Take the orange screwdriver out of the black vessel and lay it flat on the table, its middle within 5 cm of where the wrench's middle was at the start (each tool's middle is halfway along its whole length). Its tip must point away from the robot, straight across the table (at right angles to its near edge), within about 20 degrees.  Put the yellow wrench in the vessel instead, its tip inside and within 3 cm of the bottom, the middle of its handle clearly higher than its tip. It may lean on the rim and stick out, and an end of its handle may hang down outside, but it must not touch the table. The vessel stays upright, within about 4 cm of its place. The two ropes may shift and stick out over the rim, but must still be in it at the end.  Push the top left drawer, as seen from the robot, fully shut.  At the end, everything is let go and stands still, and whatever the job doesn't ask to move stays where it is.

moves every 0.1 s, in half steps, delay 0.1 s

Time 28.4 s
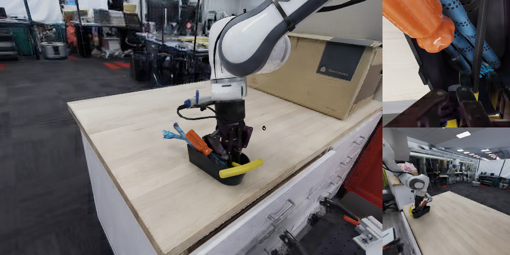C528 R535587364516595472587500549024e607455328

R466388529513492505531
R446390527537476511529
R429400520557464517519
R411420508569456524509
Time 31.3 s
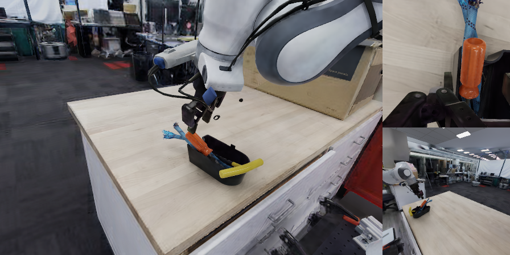C528 R510568373490594533566482573055e615452316

R495570529
R493560526
R491544520
R490532518
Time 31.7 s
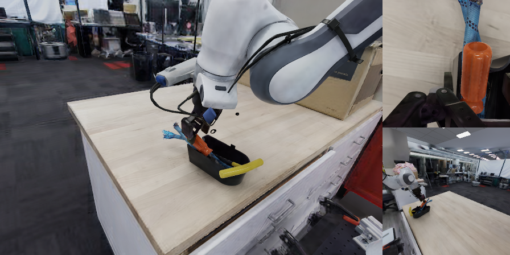C528 R511577376491594531567482572055e610454321

R490522515
R490518515
R491516516
R490516518
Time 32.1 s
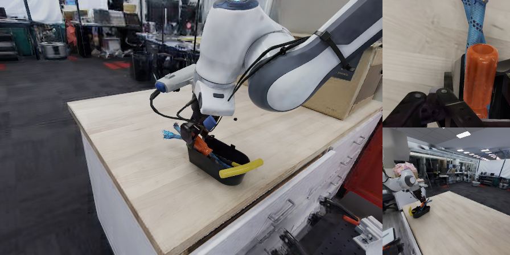C528 R510580377491595531567483572055e608454323

R491512516
R492508514
R491506513
R491504511
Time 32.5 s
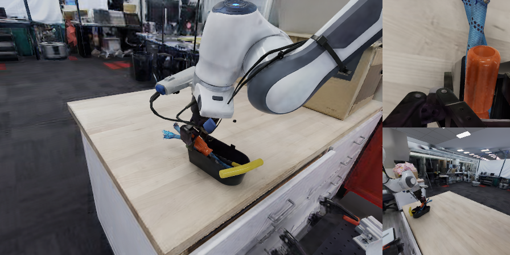C528 R510581377491595531567483572055e607455324

R491502511
R493502512
R494504511502502501460
R494504506500500500460
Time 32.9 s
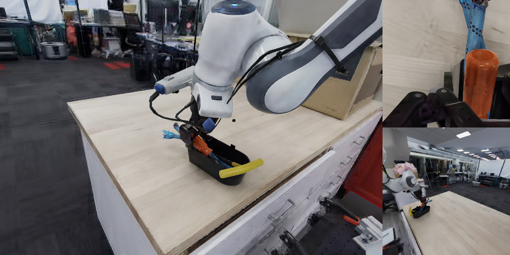C528 R510581379491594532567482572052e607455324

R496502500500500500460
R497500496500500500460
R499498497500500500468
R501498498500500500470
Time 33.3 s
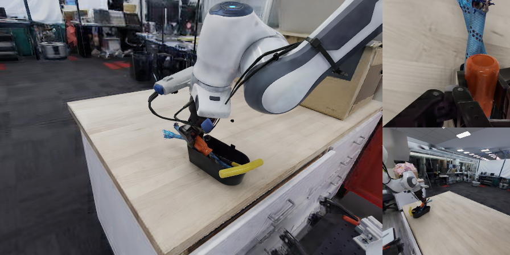C528 R509582379491594532567483572030e606455325

R501498498500500500470
R501498498500500500470
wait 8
R488478509
R472460521
R460436531500502500490
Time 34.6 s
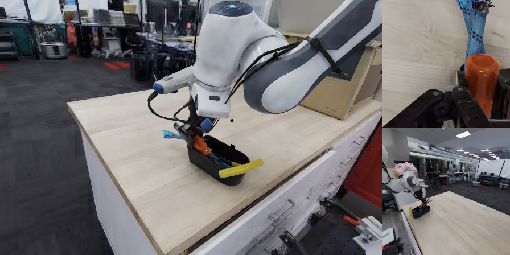C528 R508580380490594532568483572030e606455325

R458424534499504497490
R466398529496514495490
R476378523494524494490
R507376529489550494490
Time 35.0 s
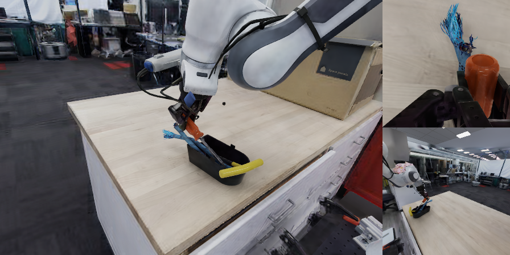C528 R502567385492594533574484566030e607455324

R537382536486574497490
R570422548484594500490
R589458558482604504490
R603488566482608504490
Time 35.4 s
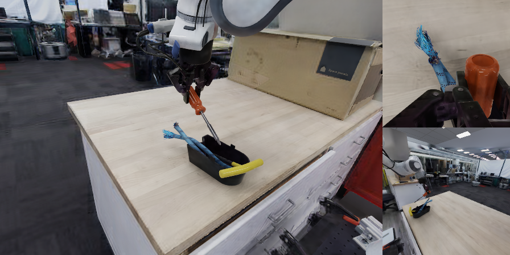C528 R508552392504596528594487531030e609454324

R608502569481610506490
R607506566483612506490
R605508562484612509490
R603510561485612510490
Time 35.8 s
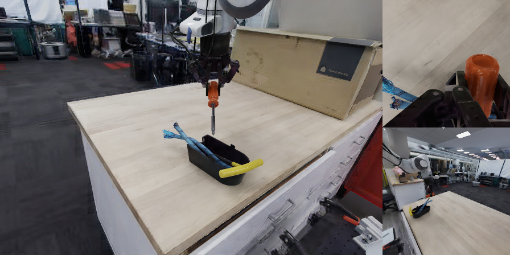C528 R525553403513598515596492475030e611454326

R601512560487610511490
R603516561491610513490
R604520560492612514490
R607528559494612515490
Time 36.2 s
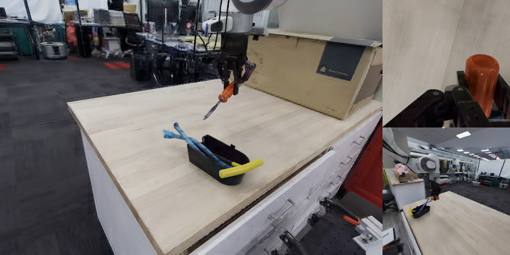C528 R541555415512599504567495426030e613454329

R607532559498612517490
R606536561502610517490
R606538561504610518490
R606538561506610519490
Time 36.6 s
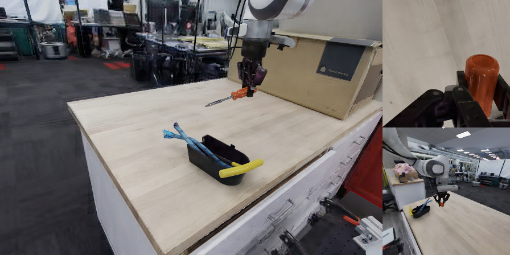C528 R558560426506600499516498401030e616454332

R606536561506610519490
R613542564506610519490
R617546569506610519490
R621560574507598516490
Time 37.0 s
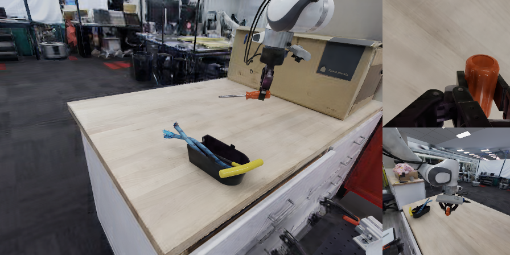C528 R575566437497600502460500408030e619454334

R621574578507588513490
R610582574507568508490
R598584570506554506490
R572582556503538504490
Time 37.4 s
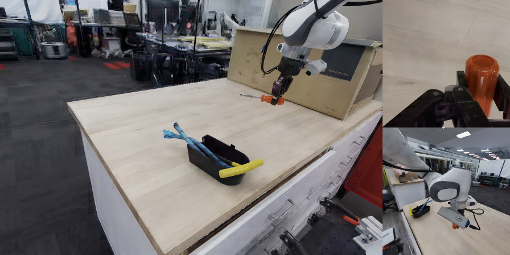C528 R594576448494600508427501431030e620456340

R551578544503526504490
R528570532501516503490
R514562524502510501490
R506552517
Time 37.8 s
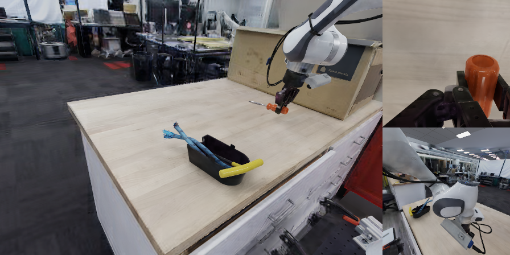C528 R600587452494599509420501440030e619459347

R501544514
R500536512
R499530511
R498526508
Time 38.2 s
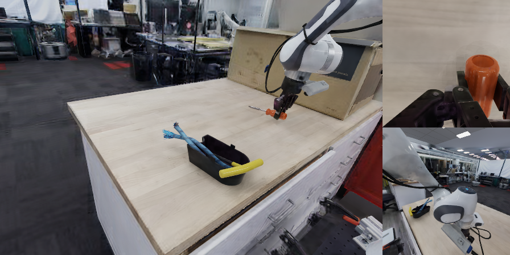C528 R601592453495599509419501441030e617461350

R498522508
R498520508
R498518508
R498518508
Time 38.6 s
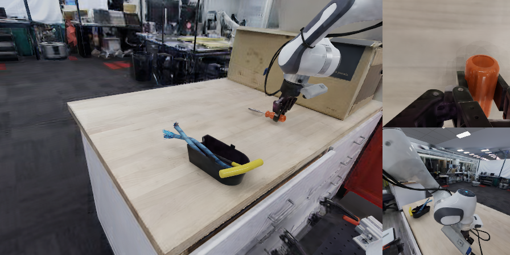C528 R601594453495599509419502442030e616462352

R498518508
R498516508
R499512506
R499508506
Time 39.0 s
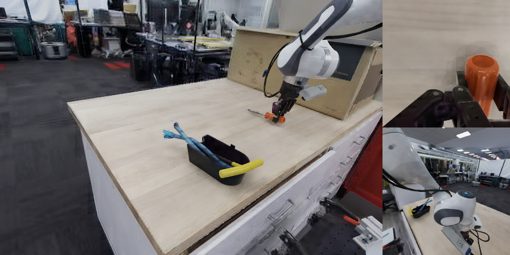C528 R601596453495599509419502442030e616462352

R499506506
R499506506
R499506506
R501506507
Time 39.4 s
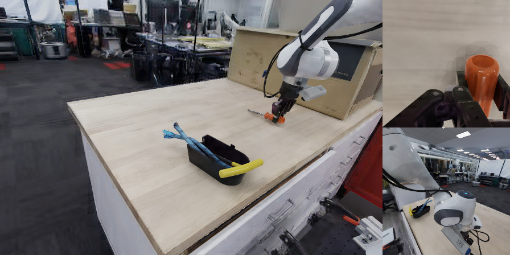C528 R601596453495599509419501442030e616463353

R502504505
R502502505
hold
hold
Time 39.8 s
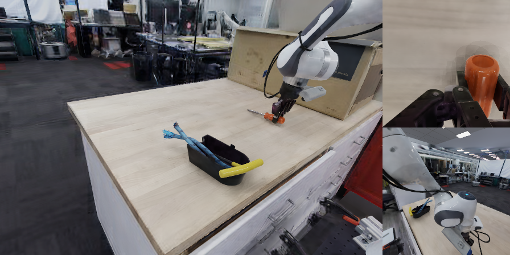C528 R601597454494599510419501441030e616463354

hold
hold
hold
R499500497500500500522
R499500497500500500522
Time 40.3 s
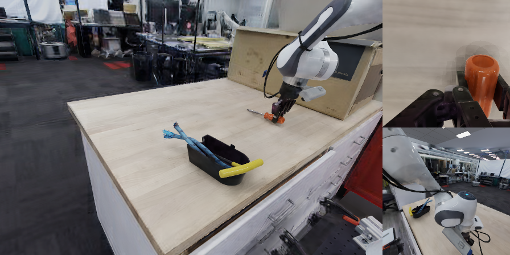C528 R601597454494599510419501441030e616463354

R499500497500500500522
R499500497500500500515
R501470498500500500505
R501440498
